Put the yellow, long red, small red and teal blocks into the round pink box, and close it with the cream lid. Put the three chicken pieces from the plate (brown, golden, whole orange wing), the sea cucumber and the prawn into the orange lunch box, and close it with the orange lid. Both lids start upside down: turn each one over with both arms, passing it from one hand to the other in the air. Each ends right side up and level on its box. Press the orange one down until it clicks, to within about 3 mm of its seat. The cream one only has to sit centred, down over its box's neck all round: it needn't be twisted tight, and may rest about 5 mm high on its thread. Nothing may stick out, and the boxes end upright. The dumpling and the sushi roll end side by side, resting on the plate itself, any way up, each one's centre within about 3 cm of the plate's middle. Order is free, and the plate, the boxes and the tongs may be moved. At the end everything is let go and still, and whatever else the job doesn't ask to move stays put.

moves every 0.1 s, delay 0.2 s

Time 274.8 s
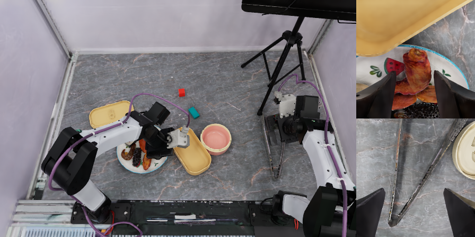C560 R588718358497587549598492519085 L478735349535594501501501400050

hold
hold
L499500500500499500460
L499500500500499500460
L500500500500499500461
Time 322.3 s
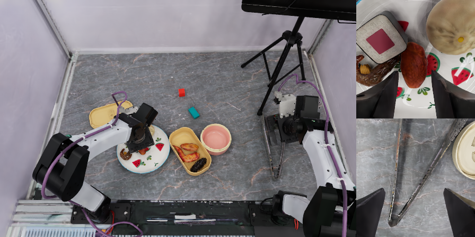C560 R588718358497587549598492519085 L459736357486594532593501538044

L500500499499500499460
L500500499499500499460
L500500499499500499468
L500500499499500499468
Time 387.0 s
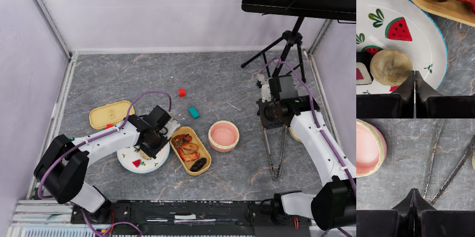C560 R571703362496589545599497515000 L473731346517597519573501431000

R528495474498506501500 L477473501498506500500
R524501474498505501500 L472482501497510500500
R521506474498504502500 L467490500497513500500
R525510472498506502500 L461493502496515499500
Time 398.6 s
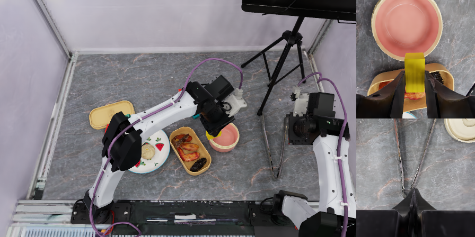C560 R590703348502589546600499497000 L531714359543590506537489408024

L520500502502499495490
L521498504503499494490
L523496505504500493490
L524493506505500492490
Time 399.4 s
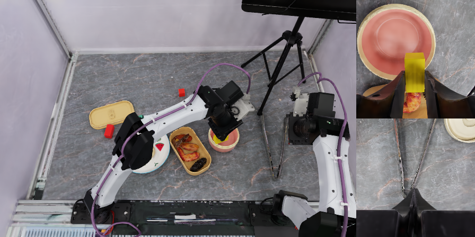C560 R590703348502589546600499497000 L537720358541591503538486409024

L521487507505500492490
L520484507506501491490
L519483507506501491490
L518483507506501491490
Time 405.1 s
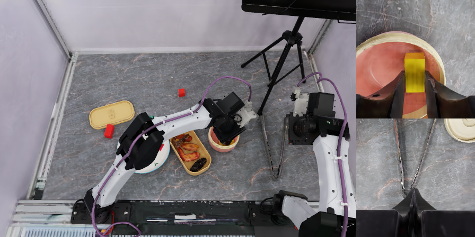C560 R590703348502589546600499497000 L543733360547588507538487408024

hold
L501498499
L501498499
hold
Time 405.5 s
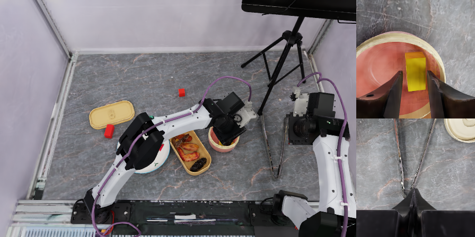C560 R590703348502589546600499497000 L543733360547588507538487408032

L500481500
L500464500
L494444507501496500500
L490426514502493499500
L481438525503486500500
L469457534503479501500
L468478528502481503500
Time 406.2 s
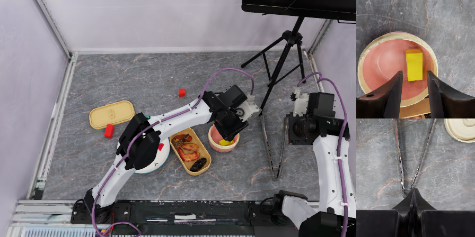C560 R590703348502589546600499497000 L544722362548587509539487409032

L468491530502479503508
L469498530502478503508
L475499525503481503506
L477494531505480501500
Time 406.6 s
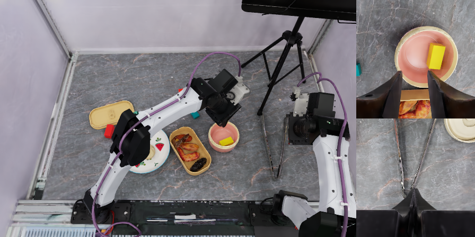C560 R590703348502589546600499497000 L536716372545587519556489418036

L476491537507478500500
L479490533506480499500
L476491537507478499500
L475490539507477499500
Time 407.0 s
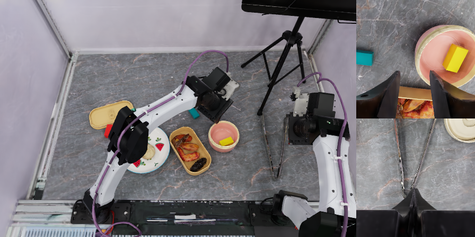C560 R590703348502589546600499497000 L528719380537589527571492430039

L480490532507481499500
L477491536507479499500
L475493538507477500500
L479494532506480500500
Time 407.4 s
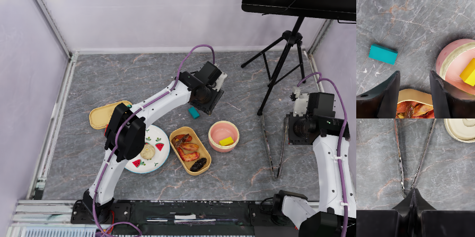C560 R590703348502589546600499497000 L523720388532588535581494442039

L476496536506478501500
L474498540507477501500
L480498536506480501500
L477502540506478501500
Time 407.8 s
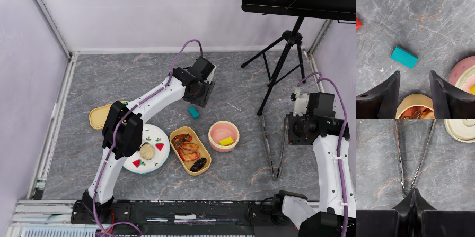C560 R590703348502589546600499497000 L516719397525587543590496457039

L475506542505477502500
L479508535504480502500
L477508534504480503500
L476507529503481504500
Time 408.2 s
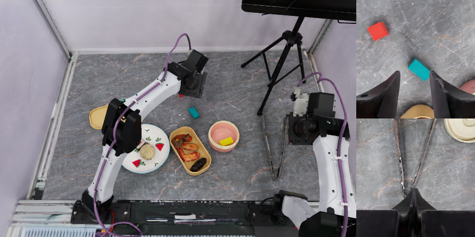C560 R590703348502589546600499497000 L510718407517584551596496474039

L478506528503481504500
L480506524502484504500
L480510518502485504500
L482513514501486504500
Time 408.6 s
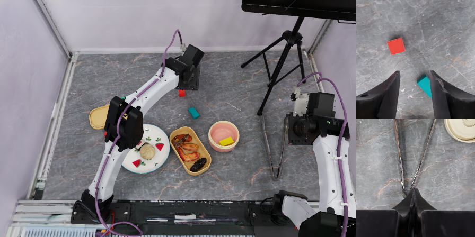C560 R590703348502589546600499497000 L505719417508582556599496491039

L484513511501487504500
L486515511501488504500
L487515511501489504500
L487512512501489504500
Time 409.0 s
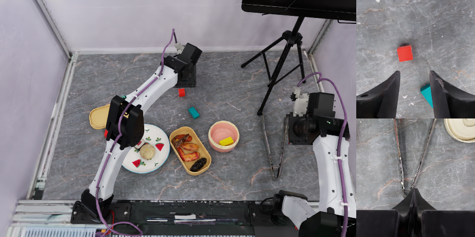C560 R590703348502589546600499497000 L503721419503582557600497499039

L487509513502489504500
L488508511502490504500
L488507508501492504500
L490506505501494504500
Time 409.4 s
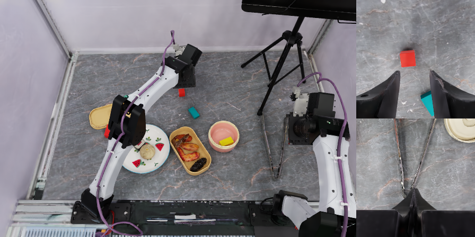C560 R590703348502589546600499497000 L501723422499581558600497506039

L491505505500495504500
L491505505500496504500
L491505504500496504500
L492506503500497504500
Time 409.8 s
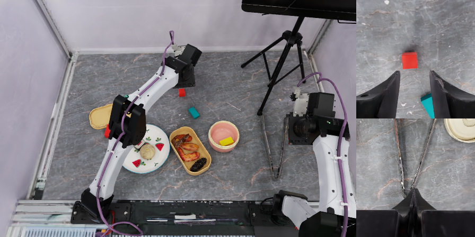C560 R590703348502589546600499497000 L501723422497581558600497508039

L493505501500498503500
L497502501
hold
hold
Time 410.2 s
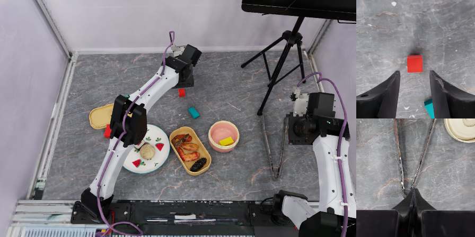C560 R590703348502589546600499497000 L499725423493581558599501511039

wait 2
L501508500
L501514501
L501516501
L501517501
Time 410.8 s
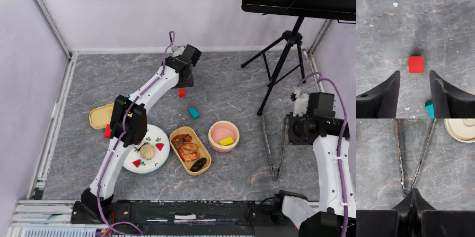C560 R590703348502589546600499497000 L498726423492581558599501511039

L502515502
L502516502
L501515501
L502513501
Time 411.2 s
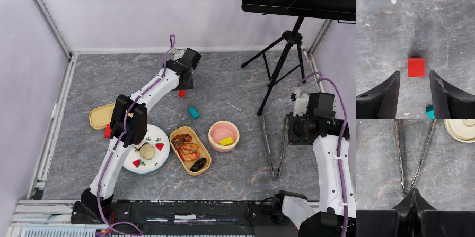C560 R590703348502589546600499497000 L498730423492581558599501511039

L501513501
L501513501
L501514501
L501512500
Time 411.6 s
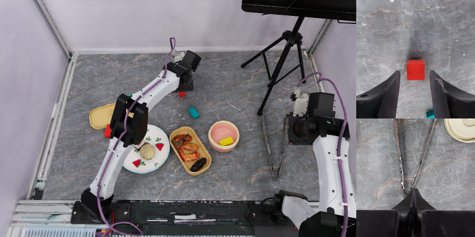C560 R590703348502589546600499497000 L498732423492581558599501511039

L501509500
L500508500
L500509499
L500509499
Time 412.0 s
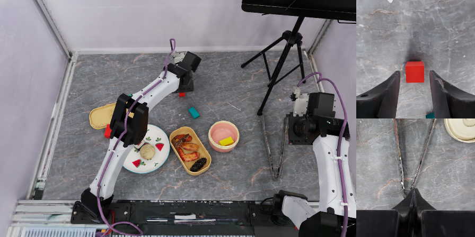C560 R590703348502589546600499497000 L499733424493581559599500511039

L499508499
L500504500
L501502500
hold
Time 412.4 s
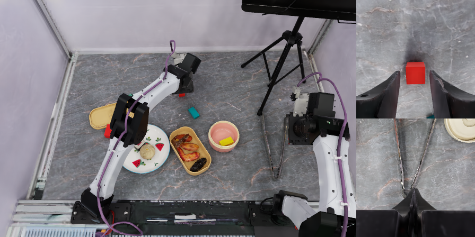C560 R590703348502589546600499497000 L498735423493581559599501512039

hold
hold
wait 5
L501500499499500500461
L501500499499500500461
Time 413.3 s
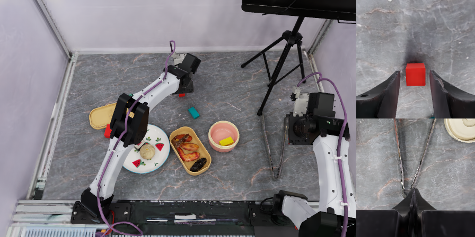C560 R590703348502589546600499497000 L498736424493581559599500512039

L501500499500500500475
L500499499500500500477
L500500499500500500477
L499500500500500500477
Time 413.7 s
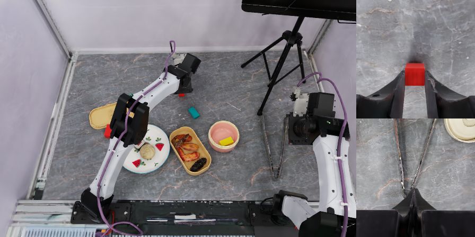C560 R590703348502589546600499497000 L498736424493581559599501512024

L502485497
L505471494
L515458483499502499490
L525447474501502497490
L534454464501503496490
L537459458501504496490
L535457461503503494490
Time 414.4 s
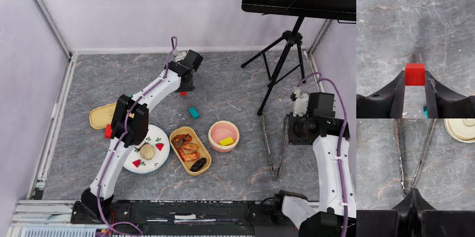C560 R590703348502589546600499497000 L503731418493583556600502510024

L530456464504501494490
L526459465504500494490
L525463467504500494490
L526466465504500495490
